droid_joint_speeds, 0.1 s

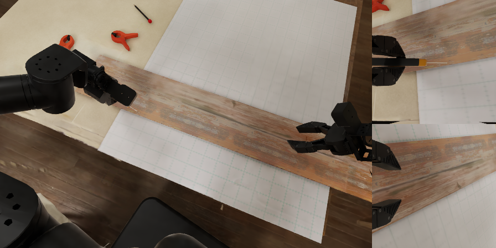R joints -65 -41 73 -74 -29 28 60, 557 -112 72, 3 57 -82, 99 -11 -5, 59. L joints -71 102 -90 -131 -12 37 -59, 337 482 96, 24 21 -95, -97 0 -25, 19. Camera 142 56 792, 32 21 -92, 55 -84 0

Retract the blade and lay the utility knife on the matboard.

[-0.03, 0.12, -0.05, -0.15, -0.22, 0.36, 0.01, 0.44, 0.05, -0.05, -0.05, -0.37, -0.28, 0.14, 0.22, 1.00]
